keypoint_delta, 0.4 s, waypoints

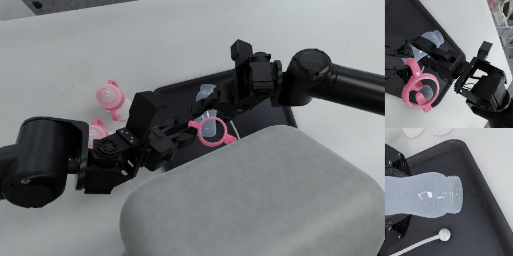R 33 777 164, -44 88 -18, 90 43 -10, 59. L -3 626 115, 58 71 41, 72 -21 -66, 10. Camera 826, 0 98 17, 100 0 0

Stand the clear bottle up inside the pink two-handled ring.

R516495504508493491428471517 L500501501492502506507498493
